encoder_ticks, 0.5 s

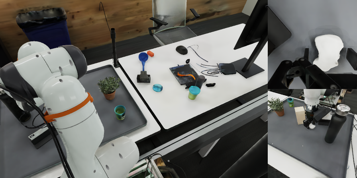R joints 11 29 4 -119 -6 148 126, 560 151 17, -2 -1 -100, 96 -29 -2, 71. Camera -203 -9 892, 61 -30 -73, -44 -90 0
2178,2376,2089,691,1977,3727,3477,71

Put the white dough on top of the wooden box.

2176,2376,2090,684,1978,3746,3475,70
